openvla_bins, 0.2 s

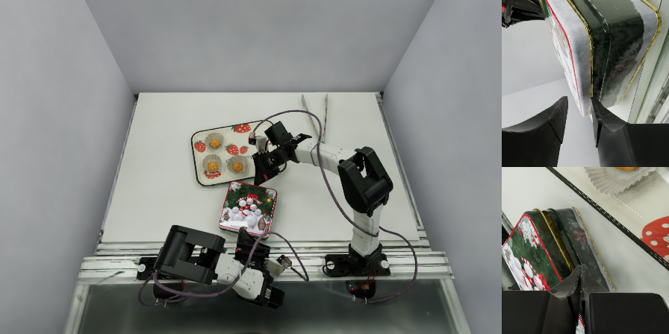R 18 55 990, -67 43 61, 58 -21 79, 0. L -26 217 887, 10 -65 75, -8 75 66, 24. Camera 952, 0 -50 -86

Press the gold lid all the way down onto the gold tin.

129 129 129 128 128 128 0 126 127 128 129 129 127 74
